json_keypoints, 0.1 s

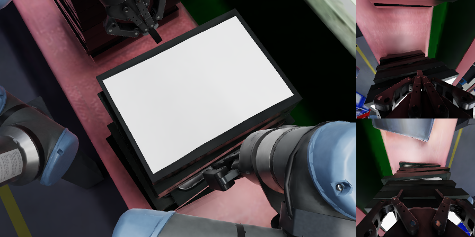R 365 -36 288, 1 28 -96, -100 3 0, 87. L 363 231 302, 27 -36 -89, 96 -2 29, 0. Camera 219 -84 831, 17 28 -95, 85 -53 0
{"right": {"points": [364.3, -69.2, 403.1, 418.8, -37.2, 287.8, 311.5, -33.9, 288.0]}, "left": {"points": [331.0, 274.7, 409.7, 372.6, 231.2, 305.4, 353.5, 231.5, 299.5]}}

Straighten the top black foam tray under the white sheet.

{"right": {"points": [363.1, -68.5, 406.3, 417.9, -36.5, 291.1, 310.4, -33.0, 291.2]}, "left": {"points": [334.3, 275.3, 410.5, 375.8, 230.8, 306.5, 356.5, 231.3, 300.6]}}
